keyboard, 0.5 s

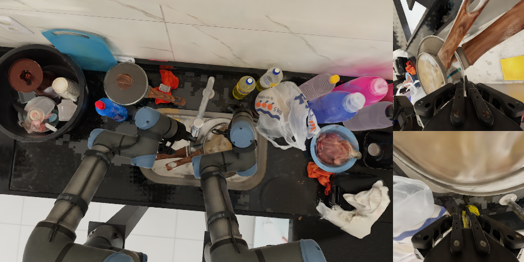R 199 1099 149, 17 90 40, -92 0 39, 17. L -11 1099 17, 50 84 -22, -77 54 34, 4. Camera 1331, 0 100 5, 100 0 0

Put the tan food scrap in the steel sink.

R> x17 L> a103 r3 s23 q2 x4
